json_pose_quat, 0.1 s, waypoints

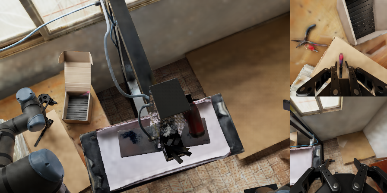R 376 -540 563, 47 -3 -88, -1 -100 2, 88. L 585 539 108, -19 4 -98, -57 -82 8, 31. Camera 145 83 1587, 32 -6 -95, -18 -98 0
{"right": {"position": [0.376, -0.540, 0.563], "rotation": [0.012, 0.970, -0.003, 0.243], "gripper": 0.088}, "left": {"position": [0.585, 0.539, 0.108], "rotation": [0.011, 0.948, -0.303, -0.099], "gripper": 0.031}}

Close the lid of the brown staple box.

{"left": {"position": [0.585, 0.539, 0.138], "rotation": [0.009, 0.948, -0.303, -0.097], "gripper": 0.030}}
